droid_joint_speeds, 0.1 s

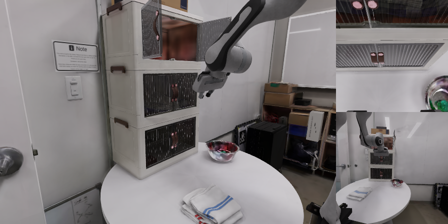R joints -7 1 -4 -138 10 163 25, 556 -112 413, 42 -3 -91, -1 -100 3, 42. Camera 42 605 532, 71 -66 -23, -68 -73 -1

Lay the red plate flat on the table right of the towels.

[-0.01, -0.37, 0.09, 0.07, -0.60, -0.06, 0.46, 0.44]
